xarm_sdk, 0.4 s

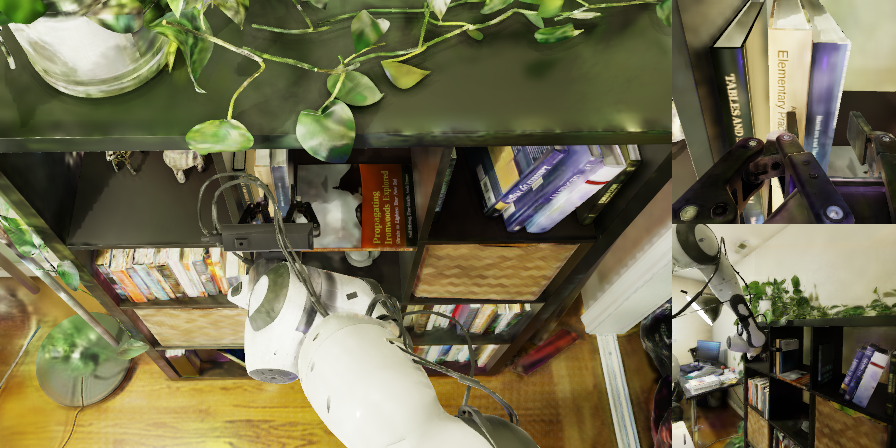R 634 185 531, 98 -2 -21, -2 -100 0, 41. Camera 76 118 1518, 45 -2 -89, -5 -100 0
arm.set_servo_cartesian([634.5, 185.0, 531.2, -179.5, -78.2, -1.7])
arm.set_gripper_position(400)

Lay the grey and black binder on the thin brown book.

arm.set_servo_cartesian([660.0, 183.6, 528.4, -180.6, -78.1, -0.8])
arm.set_gripper_position(366)
